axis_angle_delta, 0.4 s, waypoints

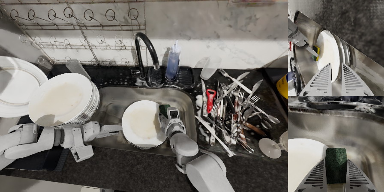R 668 -200 62, 68 11 -73, 17 -99 0, 64. L 537 46 125, 33 -61 -72, -33 64 -69, 29. Camera 406 -132 717, 49 9 -87, 9 -99 -6

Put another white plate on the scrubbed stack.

right position: -1.1 0.2 -1.3; rotation: -0.19 0.92 0.33 1.8; gripper: 6.0
left position: 0.3 -0.9 -1.1; rotation: 0.55 0.83 -0.11 0.6; gripper: 3.0
